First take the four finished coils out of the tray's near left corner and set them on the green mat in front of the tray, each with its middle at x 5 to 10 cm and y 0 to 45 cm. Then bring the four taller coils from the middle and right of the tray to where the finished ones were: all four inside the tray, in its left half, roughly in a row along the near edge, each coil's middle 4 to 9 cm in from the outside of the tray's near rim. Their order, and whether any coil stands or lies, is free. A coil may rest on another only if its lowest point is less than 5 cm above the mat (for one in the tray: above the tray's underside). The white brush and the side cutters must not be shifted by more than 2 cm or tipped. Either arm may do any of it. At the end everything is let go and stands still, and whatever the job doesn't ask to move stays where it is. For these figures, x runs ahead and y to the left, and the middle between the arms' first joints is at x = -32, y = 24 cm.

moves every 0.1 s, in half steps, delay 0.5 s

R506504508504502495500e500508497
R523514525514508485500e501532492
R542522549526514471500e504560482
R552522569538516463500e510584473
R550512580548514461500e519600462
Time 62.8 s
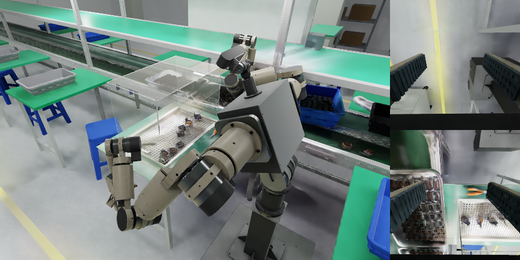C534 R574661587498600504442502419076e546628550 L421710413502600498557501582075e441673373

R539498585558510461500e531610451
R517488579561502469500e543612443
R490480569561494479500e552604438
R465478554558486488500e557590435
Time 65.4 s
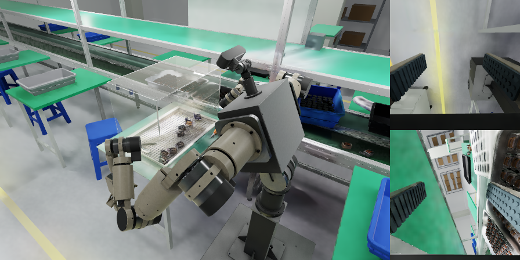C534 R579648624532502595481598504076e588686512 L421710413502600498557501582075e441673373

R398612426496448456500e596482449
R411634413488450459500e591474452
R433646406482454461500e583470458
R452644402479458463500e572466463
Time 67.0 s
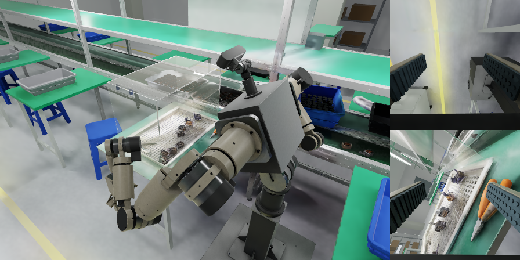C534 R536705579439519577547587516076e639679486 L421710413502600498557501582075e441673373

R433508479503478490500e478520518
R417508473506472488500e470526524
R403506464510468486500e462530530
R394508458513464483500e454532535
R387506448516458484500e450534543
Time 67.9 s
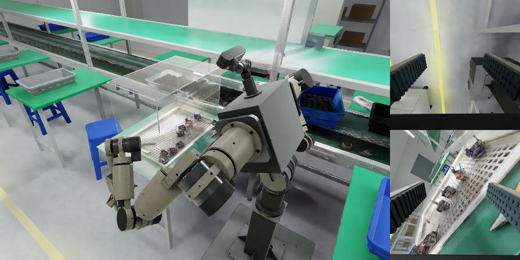C534 R510709569421523557550578537076e630686493 L421710413502600498557501582075e441673373

R419502442529452479500e427512557
R432502446531450478500e426506558
R446500455533452477500e425500556
R459498463531456478500e426494555
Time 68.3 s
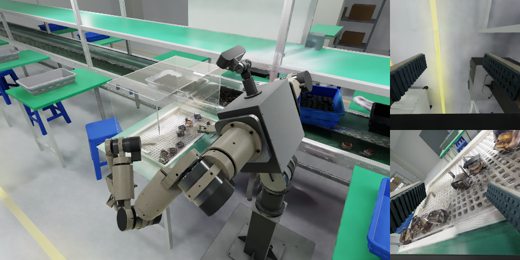C534 R487711555410531530543561566076e617692504 L421710413502600498557501582075e441673373

R469496470531458478500e431488554
R479496478529460479500e434484549
R490494485526462481500e441480545
R497494492524466483500e449478542
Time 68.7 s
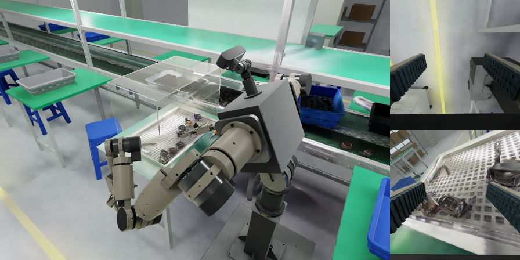C534 R472713543410544504521537590076e602694516 L421710413502600498557501582075e441673373

R502492499521472485500e457478536
R504490502518478487500e464480528
R505492504515482490500e472482523
R504494502511486492500e480486517
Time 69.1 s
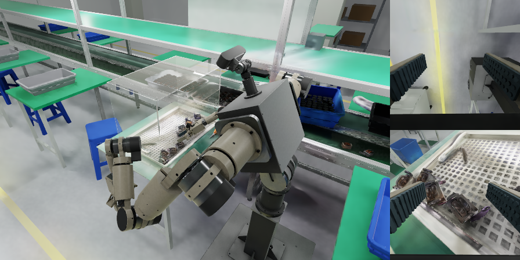C534 R468713537420559487495515599076e588691526 L421710413502600498557501582075e441673373

R504496502507492495500e490492510
Re497498502
hold
hold
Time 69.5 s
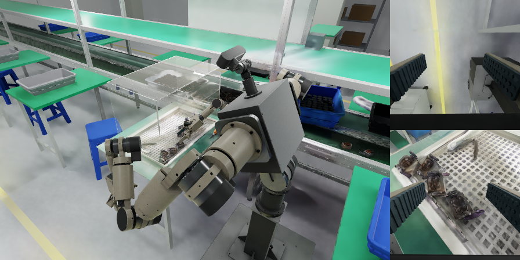C534 R469711536430569482478503598076e580687532 L421710413502600498557501582075e441673373

hold
hold
R500510500500492500475
R501522502500484500475
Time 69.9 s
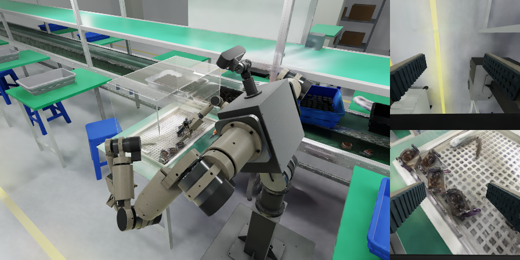C534 R469711537432571482475500597076e578685534 L421710413502600498557501582075e441673373

R503526505500482500481
R503524505500482500500
R502524503500484500500
R502526503500486500500e503500532
R501526502500492500500e506502523
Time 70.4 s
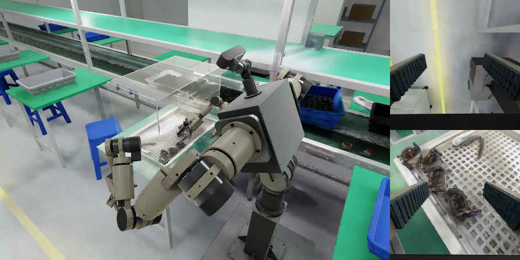C534 R469713536433571478469500595054e578685536 L421710413502600498557501582075e441673373

R500526503
R500522500
R502520499
R500516500
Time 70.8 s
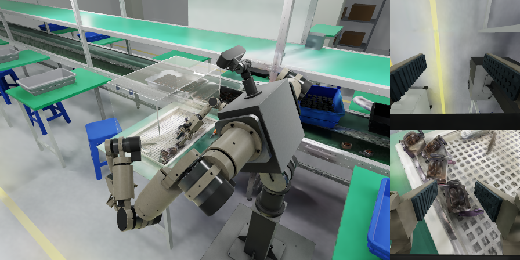C534 R470719537436571469457500590051e578686541 L421710413502600498557501582075e441673373

R500512500
R500506500500498500460
R500500500500498500460
R501498502500500500461
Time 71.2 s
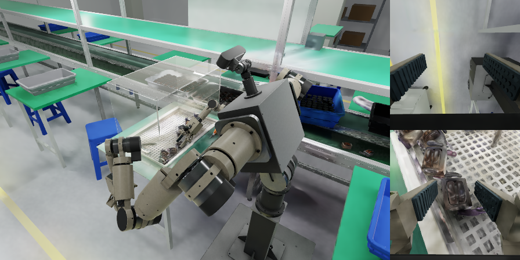C534 R470723537436571469456500590051e579686543 L421710413502600498557501582075e441673373

R501500502500502500467
R500500500498500501467
R500500500498500501467
R500490500
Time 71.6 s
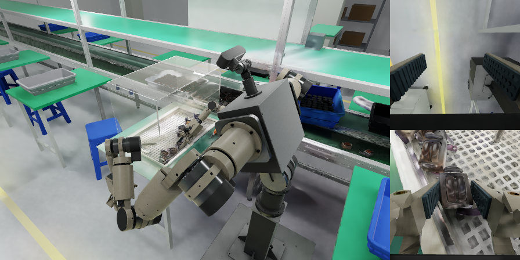C534 R470725537437571468455500589034e579687543 L421710413502600498557501582075e441673373

R500480500
R507470495
R515462490
R524462483
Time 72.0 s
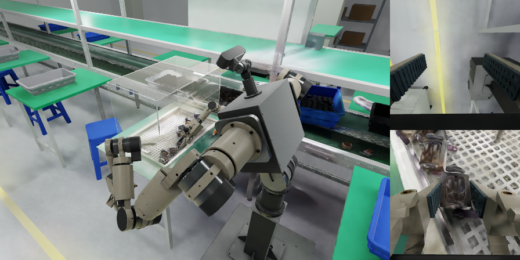C534 R470725537436570468455500590034e580687543 L421710413502600498557501582075e441673373

R533462477
R537462473
R541462471
R523480481
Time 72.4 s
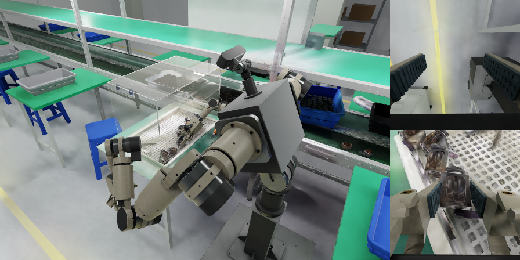C534 R472719536436570468456500590034e580687543 L421710413502600498557501582075e441673373

R504496495
hold
hold
R510504500e505504489
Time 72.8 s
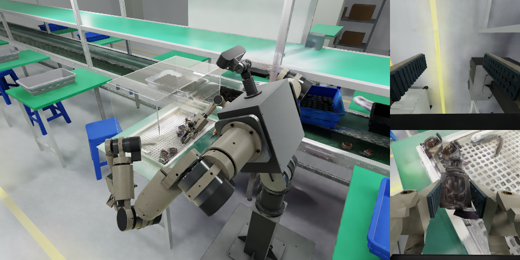C534 R480710530436570468456500590034e582688541 L421710413502600498557501582075e441673373

R534516503498498501490e522516462
R563536512e541524434
R584552518e552524418
R589556518e551518424
R564542514500502497490e534508448
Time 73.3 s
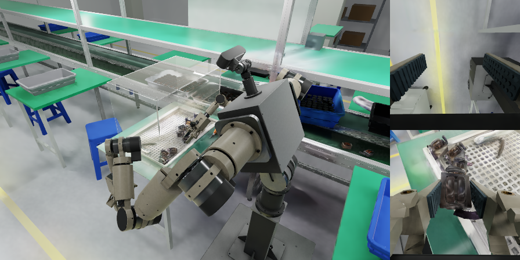C534 R481710530436570468456500590034e585690538 L421710413502600498557501582075e441673373

R528518505e515502480
R506504501
hold
hold
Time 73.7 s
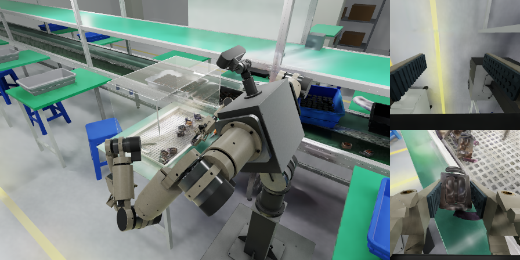C534 R497720533436570467455500589034e591693527 L421710413502600498557501582075e441673373

hold
hold
R500506500
R500514500
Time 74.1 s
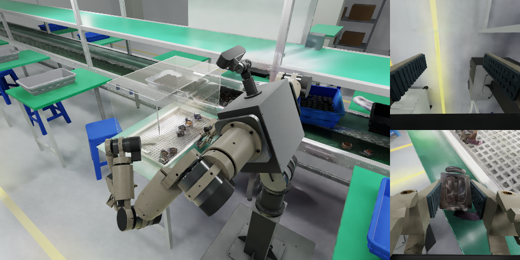C534 R500722534437571468455500589034e595694522 L421710413502600498557501582075e441673373

R500516500
R502514499e522512524
R502510499e523512528
R500508500
R500502500500500500514
R500500500500500500511
R500500500500500500510
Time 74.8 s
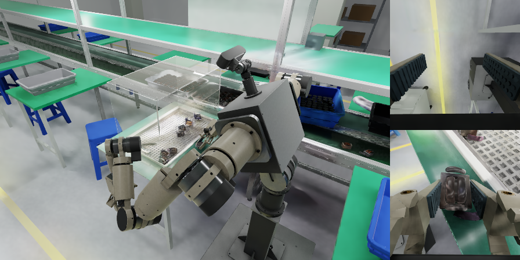C534 R500725534437570468456501590034e596695523 L421710413502600498557501582075e441673373

Re509504516
R500488500e506504518
R500480500
R498472501
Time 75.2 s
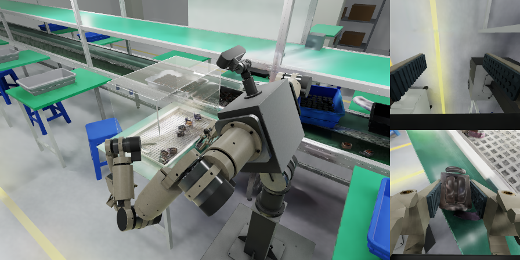C534 R501726534437571468455500589043e599696526 L421710413502600498557501582075e441673373

R500468500
R500478500500500500506
R498488501500500500506
R498494501500500500505e506504515
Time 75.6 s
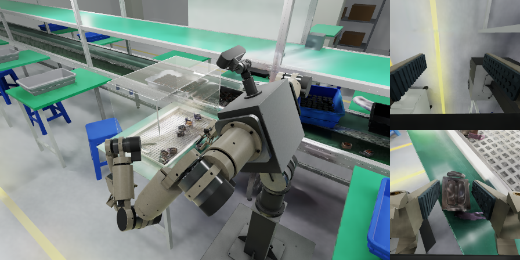C534 R501723534437571468455500589044e598696528 L421710413502600498557501582075e441673373

Re508504514
hold
hold
hold
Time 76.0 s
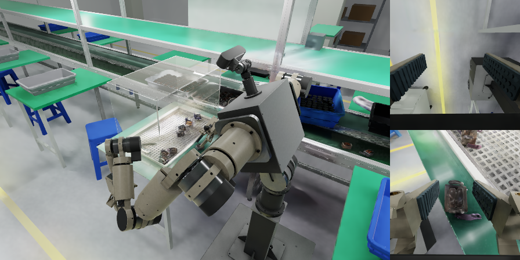C534 R501719534437571468455500589049e597696529 L421710413502600498557501582075e441673373

R489498498500502503500e498500501
R461494493496502505500e487494502
R429492487494502509500e470488507
R404488483492502513500e461482508
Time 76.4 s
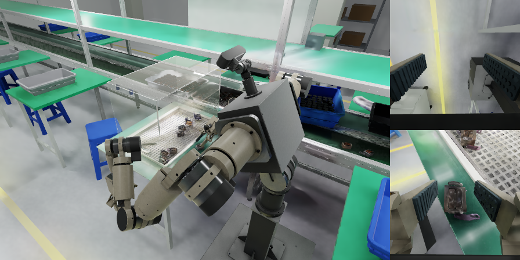C534 R501719534437571468455500589050e596696530 L421710413502600498557501582075e441673373

R393488473491502511500e453478509
R392488466494502512500e450474509
R400490463495502511500e454474508
R417492466497500507500e459474507
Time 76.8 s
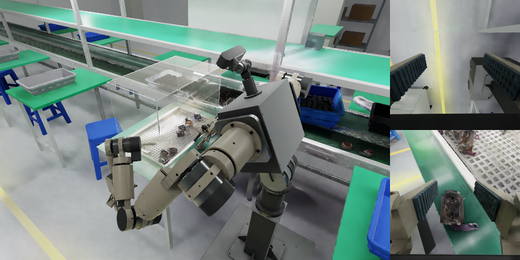C534 R492718533433567468456500590050e593694531 L421710413502600498557501582075e441673373

R439496473499500506500e467478506
R463498482e484488502
R487500492e494496502
hold
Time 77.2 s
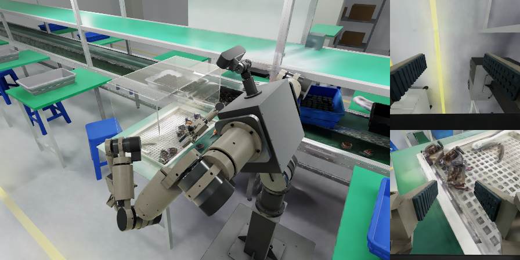C534 R469715526427559466458501591050e585690532 L421710413502600498557501582075e441673373

hold
hold
hold
R501512502500510500500
